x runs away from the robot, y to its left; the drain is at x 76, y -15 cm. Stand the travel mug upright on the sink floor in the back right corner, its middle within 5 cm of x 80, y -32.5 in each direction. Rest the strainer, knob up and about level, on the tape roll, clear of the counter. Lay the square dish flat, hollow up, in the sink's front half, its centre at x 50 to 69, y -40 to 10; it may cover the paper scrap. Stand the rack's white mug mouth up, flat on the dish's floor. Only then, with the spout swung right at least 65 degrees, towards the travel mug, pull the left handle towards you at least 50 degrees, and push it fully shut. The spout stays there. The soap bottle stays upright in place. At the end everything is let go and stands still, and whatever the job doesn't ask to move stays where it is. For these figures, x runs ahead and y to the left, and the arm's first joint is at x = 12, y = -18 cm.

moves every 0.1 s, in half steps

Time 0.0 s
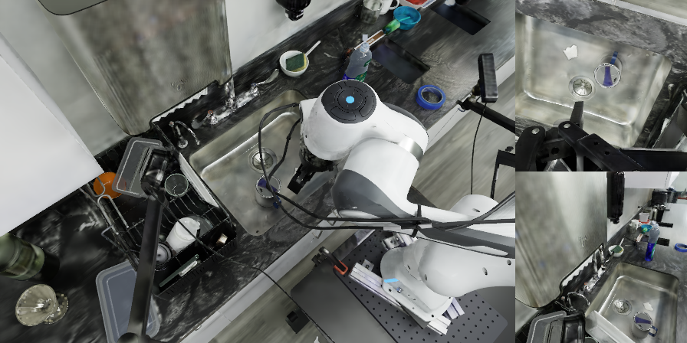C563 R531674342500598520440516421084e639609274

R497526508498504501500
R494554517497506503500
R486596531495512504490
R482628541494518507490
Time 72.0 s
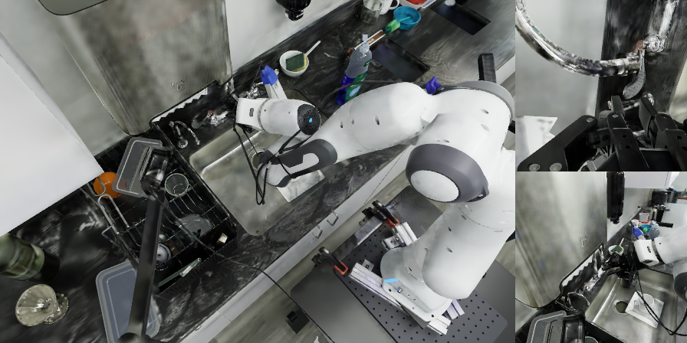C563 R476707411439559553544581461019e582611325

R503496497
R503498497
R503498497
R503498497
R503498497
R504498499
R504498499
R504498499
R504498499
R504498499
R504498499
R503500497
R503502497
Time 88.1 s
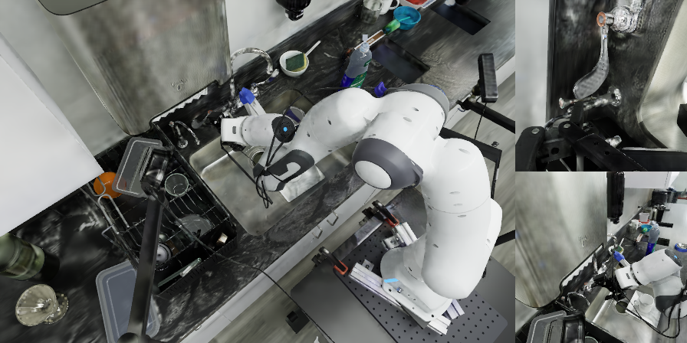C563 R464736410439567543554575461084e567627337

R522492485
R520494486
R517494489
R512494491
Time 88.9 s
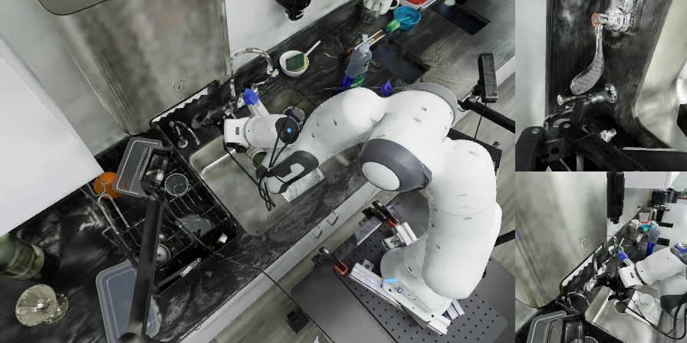C563 R467734408440567543554574459084e569624335

R499504503
R497502503
R497502503
R497500503
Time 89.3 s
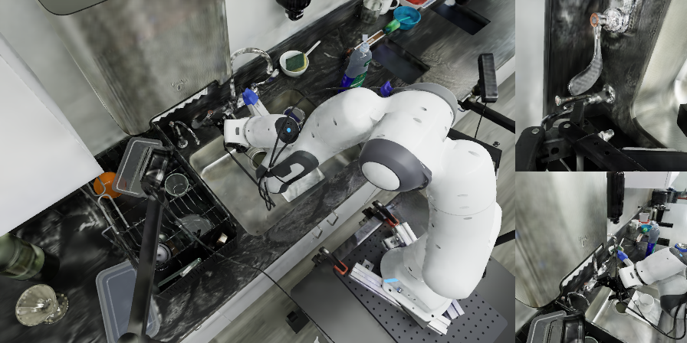C563 R467735408440568542555573460084e569624335

R495500504
R495500504
R495500504
R495500504
R497500503
R496502501
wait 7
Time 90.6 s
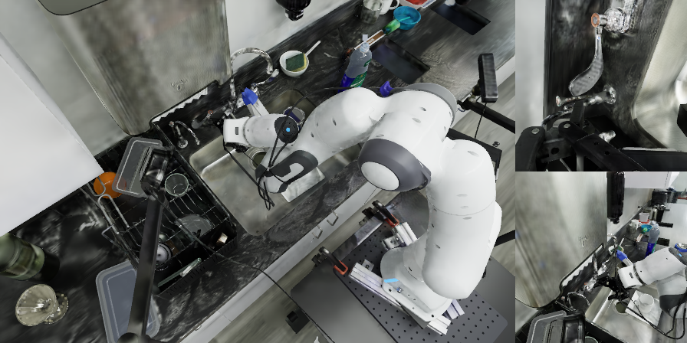C563 R467735408440568542555573460084e568624335

hold
hold
hold
hold
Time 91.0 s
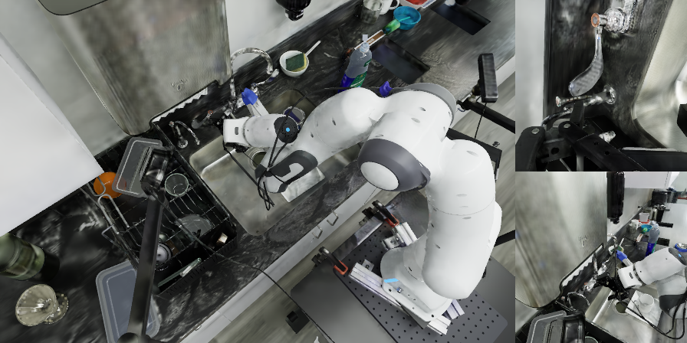C563 R467735408440568542555573460084e568624335

hold
hold
hold
hold
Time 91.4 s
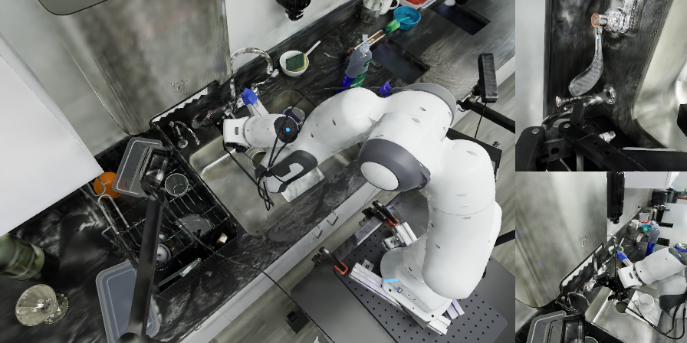C563 R467735408440568542555573460084e568624335

done
